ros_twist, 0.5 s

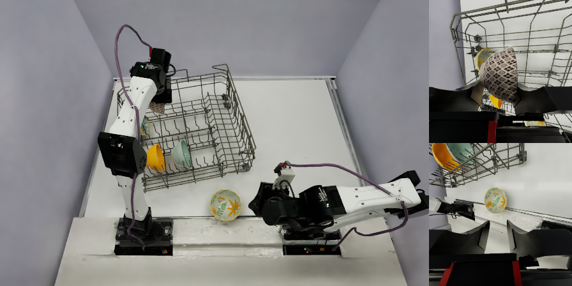R 50 -89 186, 55 44 -71, 10 -88 -47, 41. L 437 272 228, 48 28 -83, 17 -96 -22, 59. Camera -172 46 966, 50 0 -87, -1 -100 0

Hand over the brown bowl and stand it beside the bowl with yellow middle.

right_twist: {linear: {x: -0.006, y: 0.014, z: -0.087}, angular: {x: -0.09, y: 0.06, z: -0.05}}
right_gripper: {position: 0.042}
left_twist: {linear: {x: 0.000, y: 0.006, z: -0.025}, angular: {x: 0.05, y: 0.01, z: 0.03}}
left_gripper: {position: 0.018}
